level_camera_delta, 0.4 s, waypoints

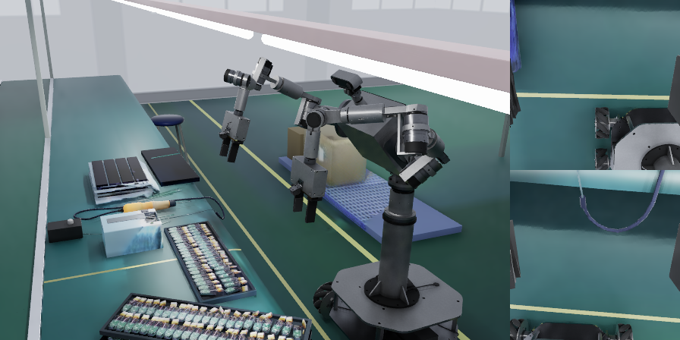R -105 620 1858, -25 96 -13, -41 1 91, 72. L 151 662 1428, -8 100 -3, -38 -1 93, 72. Base. Camera 820, 0 34 94, 100 0 0

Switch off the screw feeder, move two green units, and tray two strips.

R500500500500500500499 L500500500500500500501 B519506500
